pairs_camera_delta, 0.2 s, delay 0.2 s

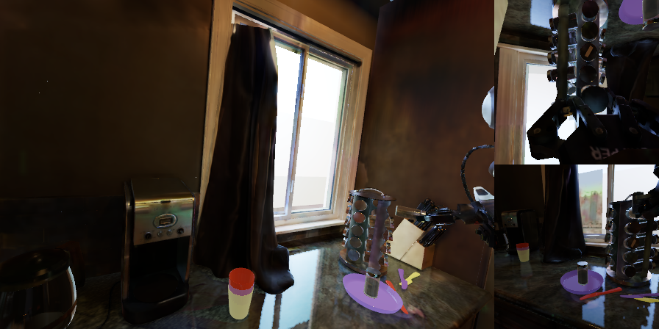R 680 208 780, -73 27 64, -65 2 -76, 45. Camera 501, 9 -99 -8

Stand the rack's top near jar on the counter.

position x=+2 y=-1 z=-3 rotation rx=-1.1 ry=-2.4 rz=-0.2 grip=-40
